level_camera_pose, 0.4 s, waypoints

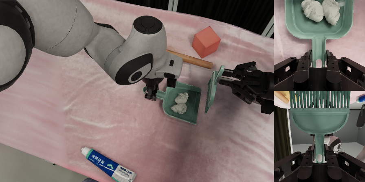R 248 634 388, -97 0 24, -24 -1 -97, 19. L 60 800 426, 10 99 -3, -25 0 -97, 28. Camera 840, 0 88 48, 100 0 0
R562658347403500524476499403019 L515700357510599497475500403028

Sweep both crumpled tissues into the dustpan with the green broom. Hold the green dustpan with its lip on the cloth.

R562659347403500525475500403000 L515700357511599497475500403064
